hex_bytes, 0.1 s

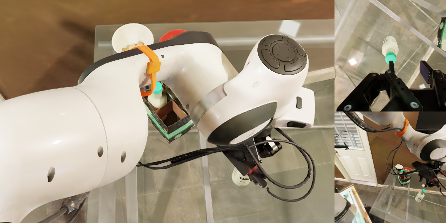R 160 847 328, 1 100 1, -61 0 79, 48. Camera 1076, 0 91 42, 100 0 0

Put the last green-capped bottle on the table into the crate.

7FD7DE834800800800725
